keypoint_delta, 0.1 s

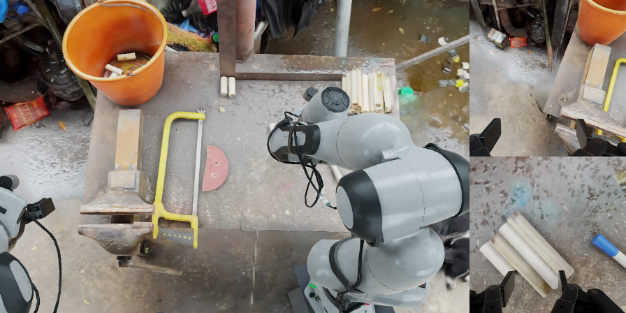R 190 1306 500, -11 99 10, 86 14 -50, 57. L -449 975 216, -12 88 45, 95 -3 31, 90. Camera 1372, 0 95 32, 100 0 0

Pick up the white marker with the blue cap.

R528491470489497496511499527
